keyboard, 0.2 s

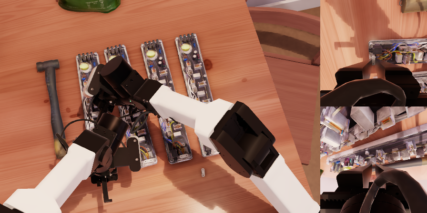R -171 1069 388, -67 71 22, -31 0 -95, 6. L -134 1069 194, -2 100 1, -15 -1 99, 6. Camera 1113, 0 95 32, 100 0 0

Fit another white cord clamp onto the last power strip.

L> x6
